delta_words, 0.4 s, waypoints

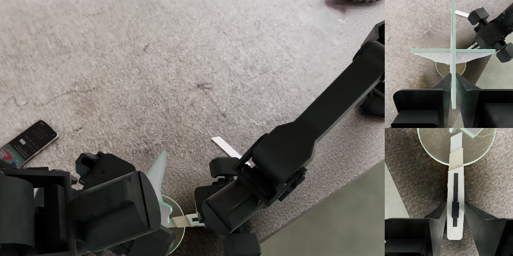R 54 649 189, -32 95 -3, -13 -2 99, 24. L -101 475 139, 19 91 38, 88 1 -47, 3. Camera 664, 0 85 52, 100 0 0

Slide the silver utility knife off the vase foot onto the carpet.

R right 10 up 6 away 2 close 24 L tipaway 0 close 3
